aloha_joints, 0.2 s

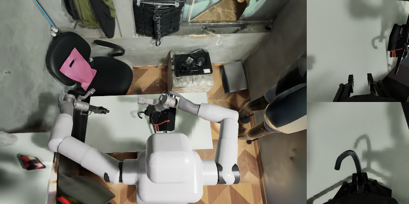R joints 68 19 -90 -87 55 46 23, 372 128 93, -1 58 -82, 99 -9 -7, 11. L joints -89 64 128 -54 -85 58 -68, 375 400 86, -1 -69 -73, 5 -73 69, 30. Camera 15 54 1277, 34 2 -94, 1 -100 -2
[-1.545, 1.122, 2.228, -0.949, -1.492, 1.014, -1.194, 0.41, 1.189, 0.337, -1.572, -1.515, 0.954, 0.799, 0.394, 0.16]

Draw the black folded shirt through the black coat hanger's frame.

[-1.545, 1.122, 2.228, -0.949, -1.492, 1.014, -1.194, 0.42, 1.215, 0.226, -1.620, -1.415, 0.948, 0.900, 0.398, 0.00]
